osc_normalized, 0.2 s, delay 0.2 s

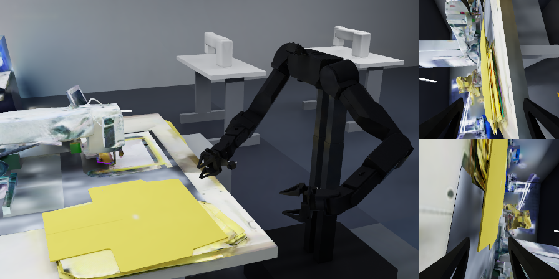R 671 123 68, 82 51 -26, 22 13 97, 47. L 481 461 63, 78 -60 -16, -14 9 -99, 73. Base. Camera 1201 1700 811, -32 -88 -34, -94 34 0

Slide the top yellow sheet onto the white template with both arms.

[0.000, 0.000, 0.000, 0.000, 0.000, 0.000, 0.05, 0.002, 0.000, 0.002, 0.002, -0.004, -0.001, -0.49, 0.027, -0.004, 0.000]
